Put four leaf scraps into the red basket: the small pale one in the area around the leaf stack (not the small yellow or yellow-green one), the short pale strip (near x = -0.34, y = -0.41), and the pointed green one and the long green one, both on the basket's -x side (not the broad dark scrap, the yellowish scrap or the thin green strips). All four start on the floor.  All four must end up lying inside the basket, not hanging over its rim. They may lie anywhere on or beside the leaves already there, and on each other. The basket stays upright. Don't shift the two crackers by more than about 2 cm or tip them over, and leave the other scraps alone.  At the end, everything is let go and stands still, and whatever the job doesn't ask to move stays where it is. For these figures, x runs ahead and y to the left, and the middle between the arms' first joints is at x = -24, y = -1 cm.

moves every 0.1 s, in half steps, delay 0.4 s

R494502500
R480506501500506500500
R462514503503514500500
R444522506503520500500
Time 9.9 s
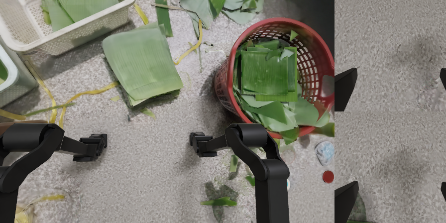C583 R555597128498564423400501503086 L439595129499564423400501502086

R423526511503528500500
R406532518504534498500
R394536528506538497500
R383542540506542497500
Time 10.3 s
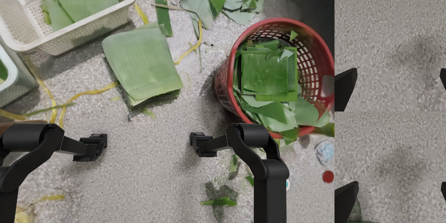C583 R548600128493566425401501510086 L439595129499564423400501502086

R375548555506548497500
R373552569506552497500
R374554586504554496500
R378558603504556496500
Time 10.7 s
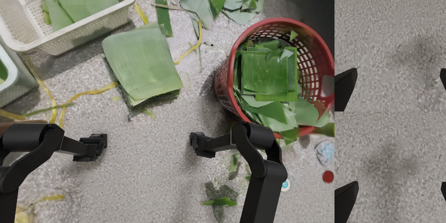C583 R531606133478568430405501532086 L439595129499564423400501502086

R386560618505560494500
R398560631505562494500
R411560643504562493500
R427560652504562493500
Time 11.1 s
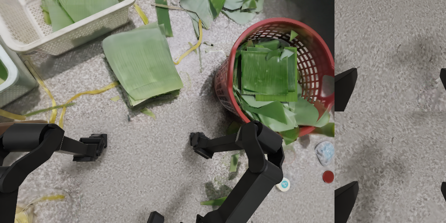C583 R505617148457571445423502563086 L439595129499564423400501502086

R447560657503562494500
R466560658503560494500
R484560655501558493500
R501556651501558493500
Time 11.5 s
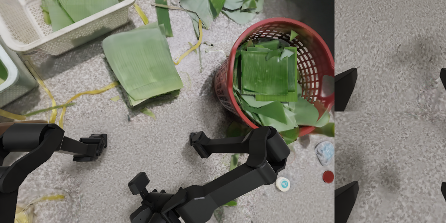C583 R486629175442575470456502590086 L439595129499564423400501502086

R516552641501556493500
R528548627501552493500
R537546617500550494500
R544542604498546496500
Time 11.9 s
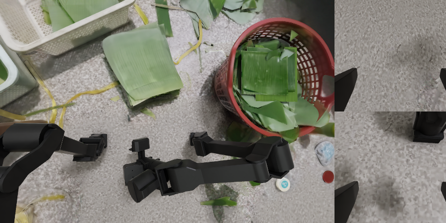C583 R480643210439579500502502600086 L439595129499564423400501502086

R546538590498542496500
R546532574500536494500
R541526559500530497500
R533520544500524497500
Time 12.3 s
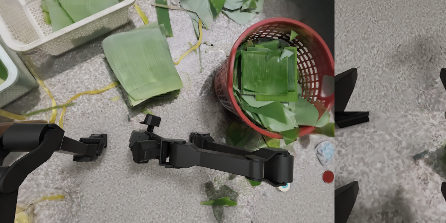C583 R486651231445582518532501595086 L439595129499564423400501502086

R526514531500518500500
R516508518500510500500
R507504507
hold
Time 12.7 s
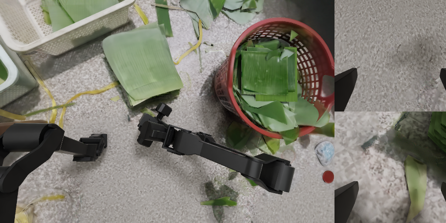C583 R495657245453583530554500584086 L439595129499564423400501502086

hold
hold
hold
R499512501500500500495
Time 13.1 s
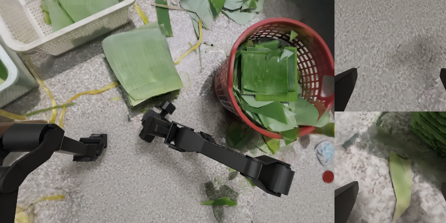C583 R498659248456583533559500581086 L439595129499564423400501502086

R499524507500500500495
R500528506500500500494
R499526504500500500494
R499526504500500500495
R500514503500500500494
R500508500500500500494
R501506499500500500494
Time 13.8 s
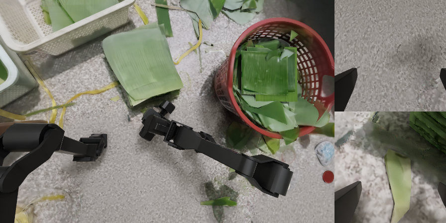C583 R498663249456583533560500580075 L439595129499564423400501502086

R500506500500500500494
R500506500500500500494
R500506500500500500496
R499506499500500500494
